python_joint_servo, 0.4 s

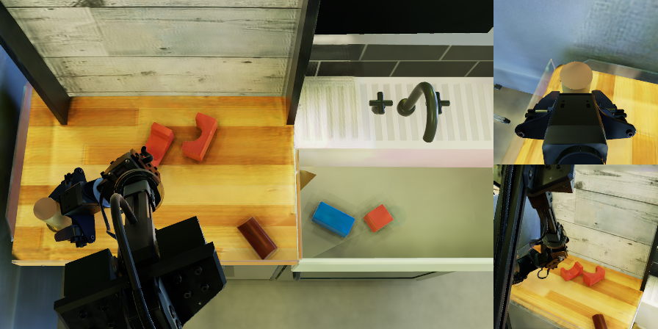R joints 22 42 14 72 57 -140, 286 246 125, -21 76 -62, 96 27 0, 40. Camera 150 3 817, 30 -1 -95, 2 -100 1
arm.servo_j([0.381, 0.738, 0.243, 1.262, 0.992, -2.447])
arm.gripper.move(0.040)

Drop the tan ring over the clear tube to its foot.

arm.servo_j([0.380, 0.781, 0.240, 1.295, 0.980, -2.501])
arm.gripper.move(0.029)
